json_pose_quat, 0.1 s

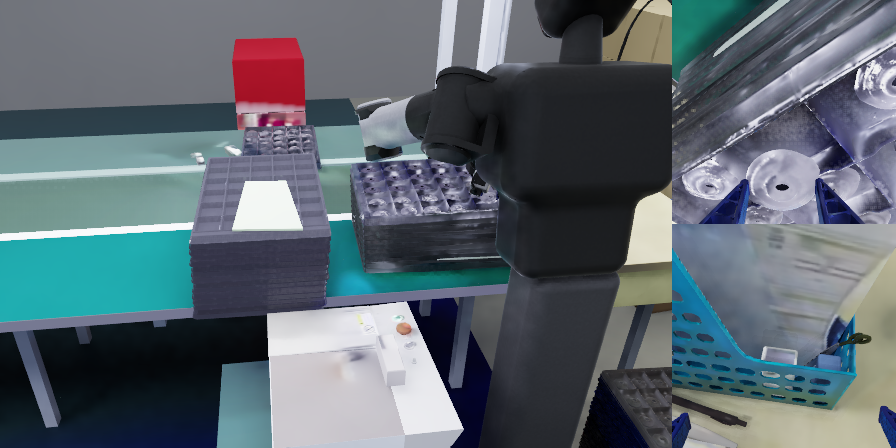R 444 -334 235, 79 19 -58, 26 -97 4, 103. L 279 12 197, 24 -15 -96, 61 79 3, 39. Camera -939 559 813, 87 -11 -48, -13 -99 0
{"right": {"position": [0.444, -0.334, 0.235], "rotation": [0.041, -0.881, -0.124, -0.455], "gripper": 0.103}, "left": {"position": [0.279, 0.012, 0.197], "rotation": [0.140, 0.323, 0.936, -0.032], "gripper": 0.039}}

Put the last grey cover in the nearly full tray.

{"left": {"position": [0.278, 0.012, 0.191], "rotation": [0.139, 0.323, 0.936, -0.031], "gripper": 0.026}}
